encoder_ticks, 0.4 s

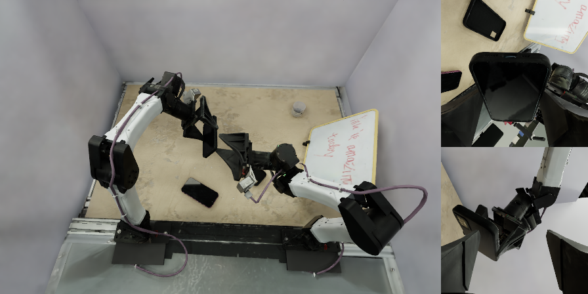R joints 40 78 31 60 -49 -80, 230 24 281, 2 99 13, 0 -13 99, 87. L joints -16 105 96 -60 49 -33, 321 74 225, 0 -79 -62, 13 -61 78, 75. Camera -126 7 910, 49 3 -87, 4 -100 -1
2503,2940,2402,2733,1493,1138,87,1867,3247,3136,1365,2608,1675,75

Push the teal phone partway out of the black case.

2528,2951,2419,2723,1502,1136,87,1865,3206,3134,1377,2664,1692,34
